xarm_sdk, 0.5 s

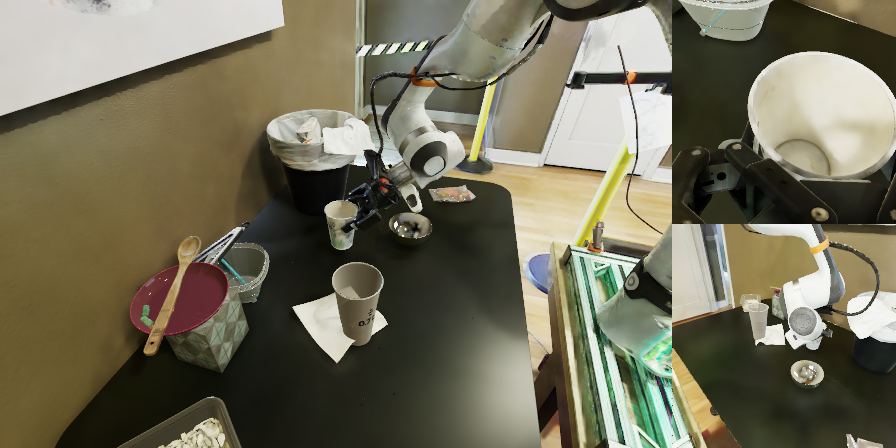R 637 -122 112, 73 39 -57, 49 -87 3, 82. Camera 351 559 652, 33 -73 -60, -92 -39 -3
arm.set_servo_cartesian([636.8, -122.2, 111.9, 176.8, -55.4, 32.1])
arm.set_gripper_position(785)

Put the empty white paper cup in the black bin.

arm.set_servo_cartesian([624.1, -116.5, 132.4, 180.2, -54.9, 30.1])
arm.set_gripper_position(790)
